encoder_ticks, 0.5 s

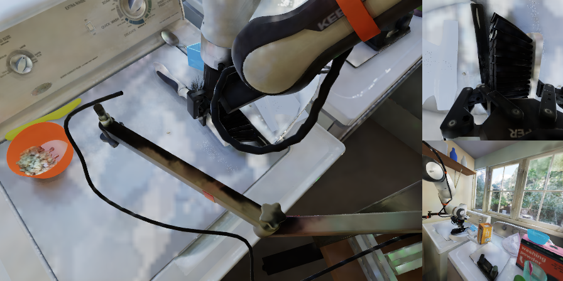R joints 32 25 17 -120 -3 145 34, 458 -373 18, 8 7 -99, 96 26 10, 72. Camera 566 -62 533, -13 -44 -89, -96 28 0
2412,2338,2241,687,2015,3702,2433,72

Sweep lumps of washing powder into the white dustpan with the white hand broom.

2376,2345,2274,685,2065,3736,2369,32
